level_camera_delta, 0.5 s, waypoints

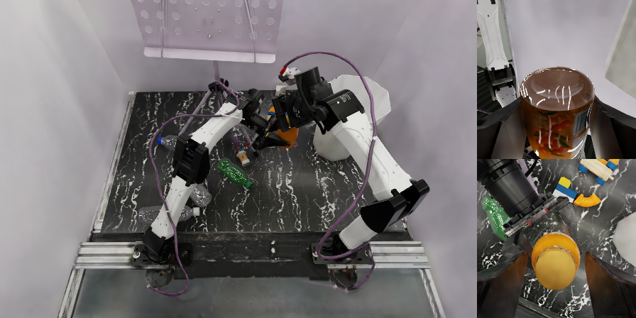R 143 643 524, -30 72 62, 90 -1 44, 66. L 155 717 510, 83 30 -47, 48 6 87, 61. Camera 950, -2 86 51, 100 2 0

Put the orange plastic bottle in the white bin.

R501502497499500502501 L500500500500500500459
